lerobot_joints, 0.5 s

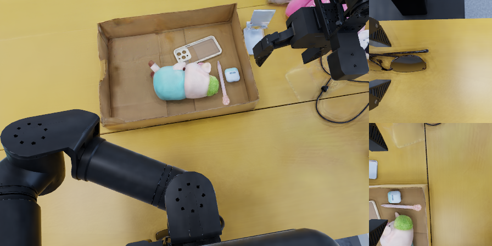R joints -93 -60 87 -85 3 -59 86, 464 -260 211, 12 8 -99, 4 99 9, 108. L joints -77 12 -108 -126 -33 -61 -84, 119 34 33, 1 0 -100, 100 -1 1, 57. Camera 154 25 769, 33 -6 -94, -17 -99 0
{"right_j1.pos": -92.7, "right_j2.pos": -59.5, "right_j3.pos": 86.9, "right_j4.pos": -85.3, "right_j5.pos": 3.4, "right_j6.pos": -58.8, "right_j7.pos": 85.8, "right_grip.pos": 100, "left_j1.pos": -76.6, "left_j2.pos": 11.9, "left_j3.pos": -108.1, "left_j4.pos": -126.0, "left_j5.pos": -32.8, "left_j6.pos": -60.7, "left_j7.pos": -83.8, "left_grip.pos": 52}

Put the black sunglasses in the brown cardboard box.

{"right_j1.pos": -92.7, "right_j2.pos": -59.5, "right_j3.pos": 86.9, "right_j4.pos": -85.3, "right_j5.pos": 3.4, "right_j6.pos": -58.8, "right_j7.pos": 85.8, "right_grip.pos": 100, "left_j1.pos": -73.4, "left_j2.pos": 12.0, "left_j3.pos": -109.2, "left_j4.pos": -123.6, "left_j5.pos": -37.2, "left_j6.pos": -62.5, "left_j7.pos": -82.3, "left_grip.pos": 14}
